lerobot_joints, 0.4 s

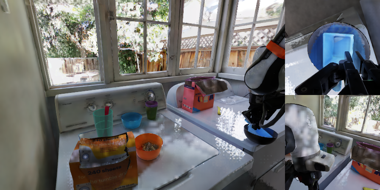R joints -41 -12 8 -159 -15 155 -2, 338 -242 85, 3 -21 -98, 32 93 -19, 13. Camera 31 431 396, 88 -37 -29, -39 -92 -1
{"j1.pos": -41.3, "j2.pos": -12.5, "j3.pos": 8.4, "j4.pos": -159.0, "j5.pos": -14.8, "j6.pos": 155.0, "j7.pos": -1.8, "grip.pos": 14}

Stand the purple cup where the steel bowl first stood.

{"j1.pos": -33.8, "j2.pos": -16.8, "j3.pos": 10.2, "j4.pos": -152.7, "j5.pos": -7.4, "j6.pos": 142.0, "j7.pos": -1.7, "grip.pos": 65}
